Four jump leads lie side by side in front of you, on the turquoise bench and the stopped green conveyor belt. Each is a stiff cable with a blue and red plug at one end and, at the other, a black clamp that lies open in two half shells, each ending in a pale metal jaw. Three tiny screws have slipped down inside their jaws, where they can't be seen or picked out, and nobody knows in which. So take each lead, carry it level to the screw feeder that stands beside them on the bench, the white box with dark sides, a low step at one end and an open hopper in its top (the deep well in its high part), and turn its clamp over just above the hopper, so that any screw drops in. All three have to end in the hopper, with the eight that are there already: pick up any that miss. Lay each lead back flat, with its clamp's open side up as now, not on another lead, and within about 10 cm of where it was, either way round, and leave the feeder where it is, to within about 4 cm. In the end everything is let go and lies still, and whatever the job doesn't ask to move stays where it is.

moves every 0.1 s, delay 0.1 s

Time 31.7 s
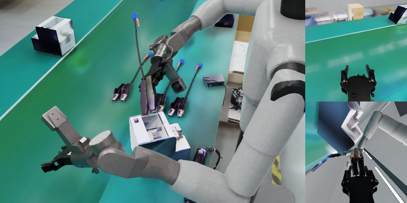C540 R499641438472500404567429480050e578616547 L429672392431557545555501584071e551661356

R497501519498507482490
R497502521498507482490
R497502523498507482490
R496503525498507481490
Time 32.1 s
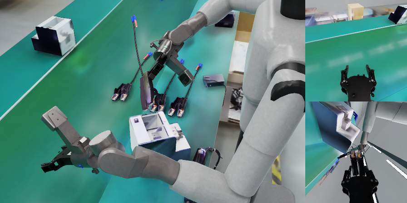C540 R498643446463506407543412477050e585614550 L429672392431557545555501584071e551661356

R496502526498507482490
R496501527498508483490e519497507
R496502528498508482490e519497507
R497502528497508482490
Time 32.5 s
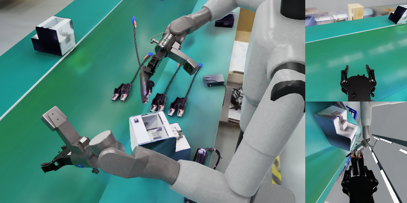C540 R496644456456514411515404478050e591611553 L429672392431557545555501584071e551661356

R497503528497508482490
R497503529498509483490
R497503529498509483490
R499505529497508483490
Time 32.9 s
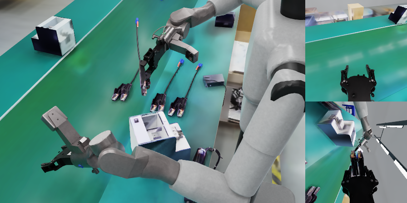C540 R495645467450523417486403482050e597608555 L429672392431557545555501584071e551661356

R498507529497508483490
R497509531497509482490
R498509530496509483490
R498511530496508483490
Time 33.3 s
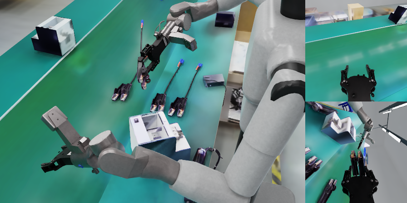C540 R494648479447531421460409491050e601606556 L429672392431557545555501584071e551661356

R498513529496508482490
R497513529495508483490
R497514529495508483490
R498517528495508482490
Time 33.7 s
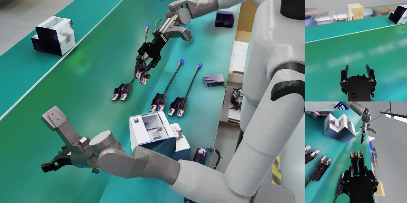C540 R494654489448539424437423503050e602605557 L429672392431557545555501584071e551661356

R497517527495508483490e499505499
R498520525495507483490e496507498
R498521523494507482490
R498522521495506481490
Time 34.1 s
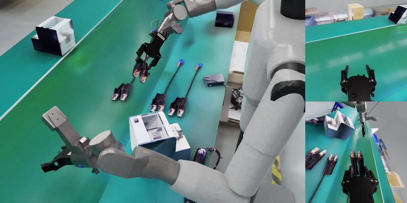C540 R493661499451546426420443517050e601606556 L429672392431557545555501584071e551661356

R498523520496505481490
R497524517495505482490
R497525516495505482490
R498529513495504481490
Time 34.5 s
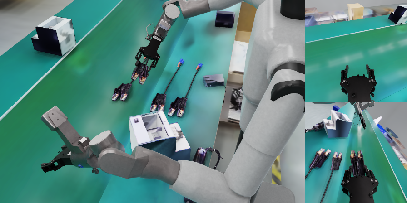C540 R493670507460553425409468526050e594608554 L429672392431557545555501584071e551661356

R498531511495503481490
R498534507495502481490
R498534505495501482490
R499522502497501488490
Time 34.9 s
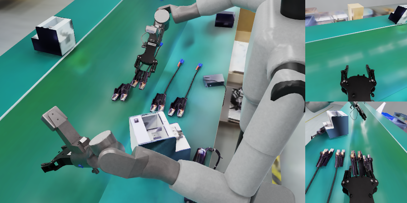C540 R493682510473556422405496530050e585612551 L429672392431557545555501584071e551661356

R499519501499501496490
R500519501
R501520500
R501516499
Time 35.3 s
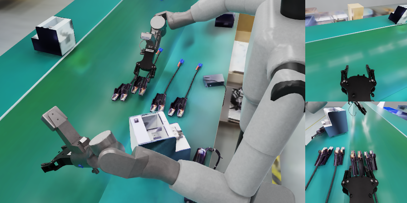C540 R492689510474556422405499531050e579616547 L429672392431557545555501584071e551661356

R501513499
R501511500
R501509500
R501508500
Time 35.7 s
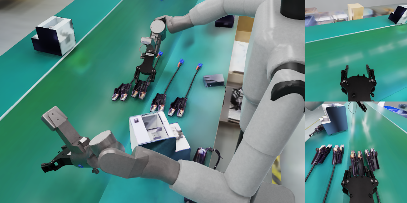C540 R492694510474556422405499531050e578619545 L429672392431557545555501584071e551661356

R501508500
R501508500
R501506500500500500517
R501503500500500500517
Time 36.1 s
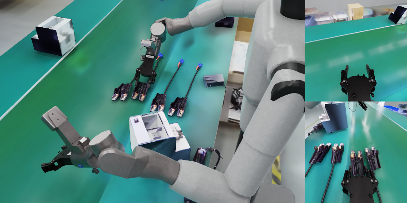C540 R492696510474556421405499531051e577620544 L429672392431557545555501584071e551661356

R500502500500500500514
hold
hold
hold
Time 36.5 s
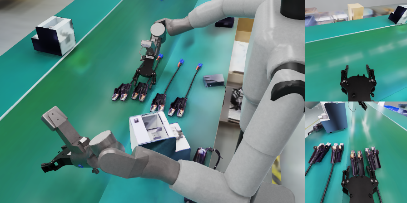C540 R492696510474556421405499531065e578619545 L429672392431557545555501584071e551661356

hold
R503484498
R504467496
R511468490500500500505
R519480481501500500505
R526487477
